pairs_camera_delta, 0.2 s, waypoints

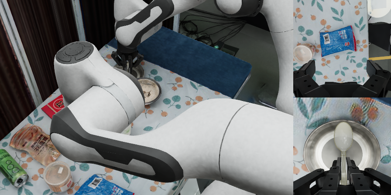R -76 -111 1405, -2 73 68, 99 11 -9, 8. L -121 133 863, 2 65 76, 76 48 -43, 85. Camera 1045, 1 -64 -77

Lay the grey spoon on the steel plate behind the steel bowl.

R: position x=-3 y=+4 z=+2 rotation rx=+0.2 ry=-0.3 rz=+0.2 grip=+24
